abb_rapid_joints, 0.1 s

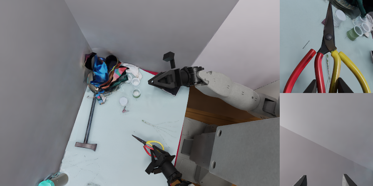R joints 23 -6 -6 133 -91 -31 10, 441 -155 397, 76 52 39, 47 -3 -88, 38. L joints -30 32 -18 -135 59 28 -21, 352 80 159, 69 -51 -51, -22 -82 53, 23. Camera 428 52 966, 8 -25 -96, -95 -30 0
T_ROB_R: MoveAbsJ [23.2,-6.4,-5.6,132.9,-91.1,-30.9,10.0], vmax, fine, tool0;
T_ROB_R: g_MoveTo 37.6;
T_ROB_L: MoveAbsJ [-30.4,32.4,-18.2,-134.5,58.9,27.6,-20.9], vmax, fine, tool0;
T_ROB_L: g_MoveTo 23.2;

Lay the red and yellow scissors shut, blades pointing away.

T_ROB_R: g_MoveTo 37.9;
T_ROB_L: MoveAbsJ [-32.1,33.5,-19.4,-134.7,53.6,27.0,-25.1], vmax, fine, tool0;
T_ROB_L: g_MoveTo 0.0;
